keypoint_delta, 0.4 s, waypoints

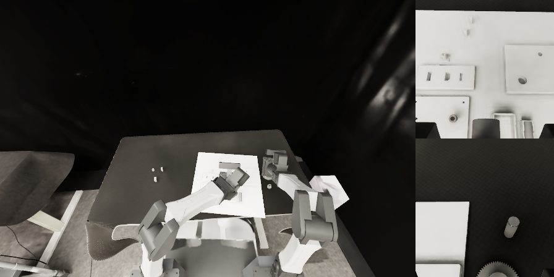R 321 811 519, 6 65 76, 100 2 -10, 38. L 81 760 388, 7 74 67, 100 -1 -10, 29. Camera 865, -1 72 70, 100 2 0

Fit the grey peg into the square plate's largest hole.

R525498523521484515511483509 L530519501469500503527500497
